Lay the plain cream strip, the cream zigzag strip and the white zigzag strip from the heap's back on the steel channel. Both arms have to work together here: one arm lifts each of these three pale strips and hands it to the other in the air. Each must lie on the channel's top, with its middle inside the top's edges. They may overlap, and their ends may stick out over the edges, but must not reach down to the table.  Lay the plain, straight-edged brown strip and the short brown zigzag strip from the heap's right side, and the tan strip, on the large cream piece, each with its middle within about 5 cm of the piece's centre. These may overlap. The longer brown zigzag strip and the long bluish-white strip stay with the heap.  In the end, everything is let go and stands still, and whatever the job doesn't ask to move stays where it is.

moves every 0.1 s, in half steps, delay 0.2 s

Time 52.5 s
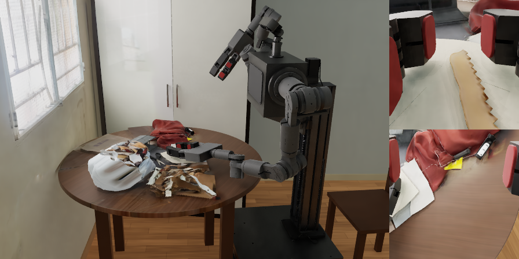C520 R530625822442581494543537582106e601586874 L468709743429519568570506571051e585680611

L500500500500500500510
L500500500500500500509
hold
hold
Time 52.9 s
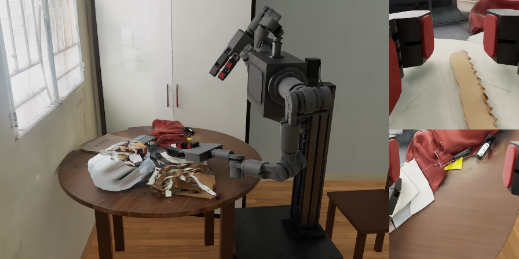C520 R530625822442581494543537582106e601586874 L468709743429519568570506571059e585680611

hold
L500500500500500500510
L500500500500500500512
L500500500500500500505
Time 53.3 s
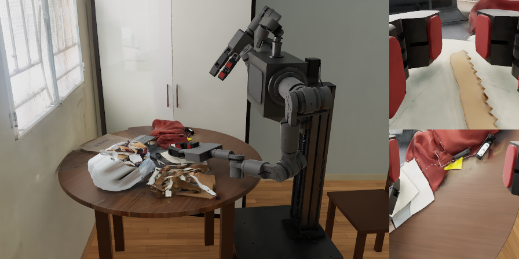C520 R530625822442581494543537582106e601586874 L468709743429519568570506571056e585680611

hold
hold
hold
L500500500500500500509
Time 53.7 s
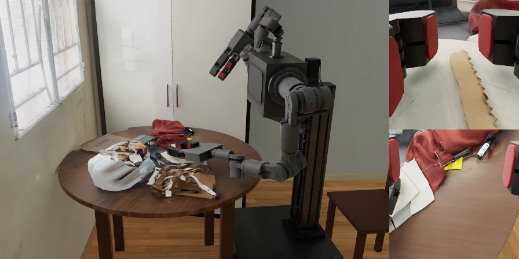C520 R530625822442581494543537582106e601586874 L468709743429519568570506571043e585680611

L500500500500500500511
L500500500500500500505
hold
hold
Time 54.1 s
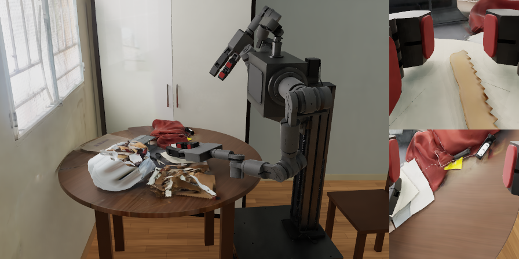C520 R530625822442581494543537582106e601586874 L468709743429519568570506571059e585680611

L500500500500500500505
L500500500500500500510
L500492500500500500529
L500482500500500500522
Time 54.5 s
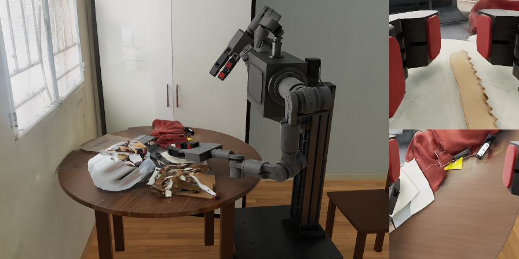C520 R530625822442581494543537582106e601586874 L468709743429519568570506571051e586680612

L505460494502500500520
L509440489502500498527
L511432487500500496520e461502448
L514436483498500496523
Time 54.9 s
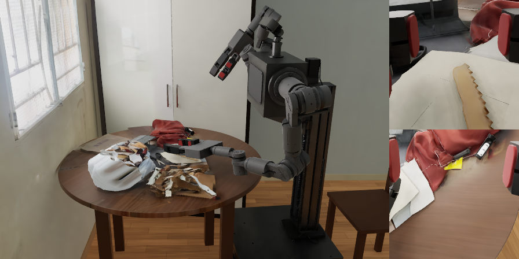C520 R530625822442581494543537582106e601586874 L468700741429517568570506571082e589680612

L509470491
L500498496
hold
hold
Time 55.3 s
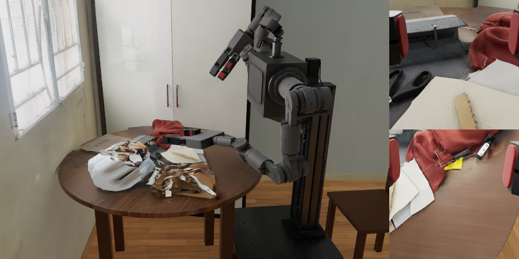C520 R530625822442581494543537582106e601586874 L469690740429518568570505571106e584680606

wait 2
L498500498e498500496
L493502493e493498493
L483504486498500498500e489498491
L476504479496500498500e483496488
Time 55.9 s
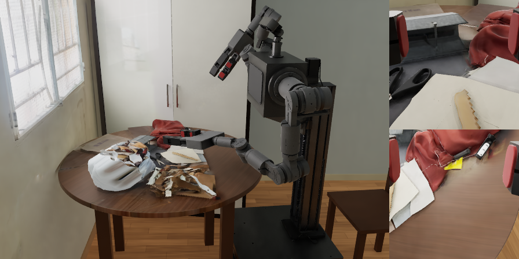C520 R530625822442581494543537582106e601586874 L469691739429518568570506571106e583680605

L471506473496500498500e478494484
L467510468494498497500e472492481
L465510466492498495500e468490479
L463508466492500495500e464488476
